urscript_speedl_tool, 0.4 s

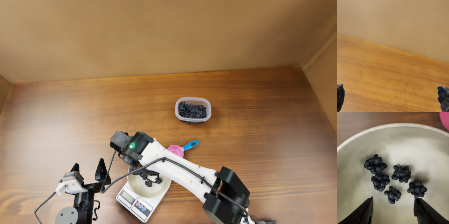R -82 741 155, 1 100 -1, 100 -1 -3, 36. L -274 670 156, -10 8 99, 96 -25 12, 88. Camera 865, -1 88 47, 100 1 0

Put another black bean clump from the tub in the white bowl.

speedl(in_tool([0.049, 0.040, -0.073, -0.10, 0.01, 0.00]), a=5) # right
rq_move(148) # right
speedl(in_tool([0.000, 0.000, 0.000, 0.00, 0.00, 0.00]), a=5) # left
rq_move(0) # left
